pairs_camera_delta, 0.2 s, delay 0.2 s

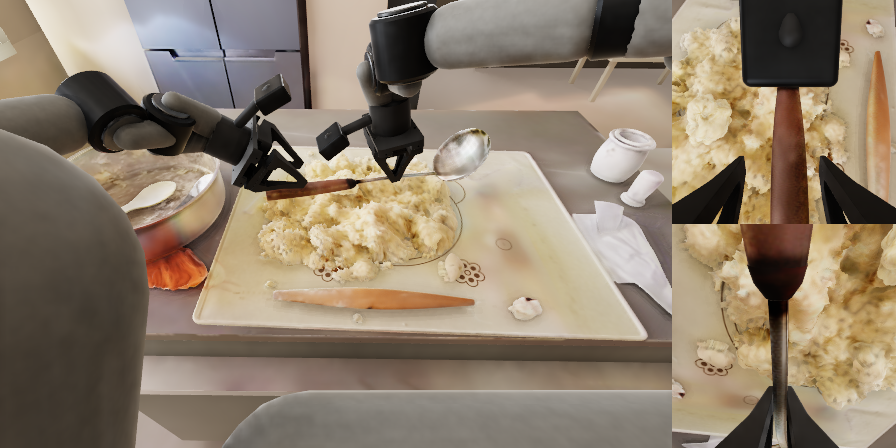R 95 -81 542, 18 67 72, -17 -70 69, 8. L -59 -80 510, 79 30 53, 19 70 -69, 47. Base. Camera 484, 0 -70 -72

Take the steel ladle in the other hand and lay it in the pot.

R: position x=+0 y=+0 z=+0 rotation rx=+0.1 ry=+0.0 rz=+0.0 grip=-8 | L: position x=+20 y=+8 z=+8 rotation rx=+1.0 ry=+0.4 rz=+0.6 grip=+1 | base forward=+0 left=+0 turn_left=+0.0
